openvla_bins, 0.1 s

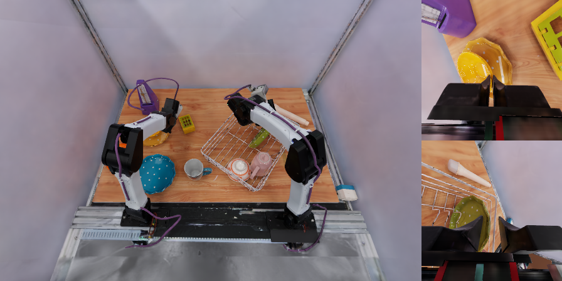R 274 -94 808, 77 -24 58, 60 -1 -80, 42. L -257 -66 975, -34 -7 94, 83 45 33, 5. Camera 855, -2 -51 -86

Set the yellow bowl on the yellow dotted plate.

128 128 128 128 128 128 105 127 127 127 129 128 128 0
